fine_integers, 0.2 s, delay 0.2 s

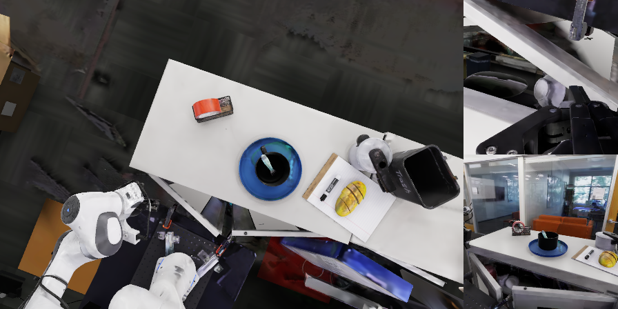R 237 183 49, 8 -36 -93, -23 90 -37, 0. Camera 487 -8 1003, 4 2 -100, 44 -90 0
23739,18326,4883,-3699,30273,-5884,0

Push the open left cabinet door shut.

23278,20203,-1638,-1993,30419,-6400,31
